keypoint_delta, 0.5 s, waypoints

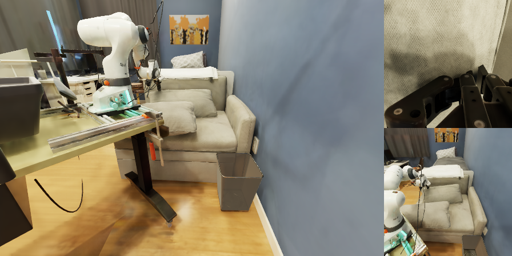R -337 291 1647, 5 87 48, -14 -47 87, 11. Camera 991, 0 40 92, 100 0 0

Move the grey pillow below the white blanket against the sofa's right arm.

R440470471510494510519503491
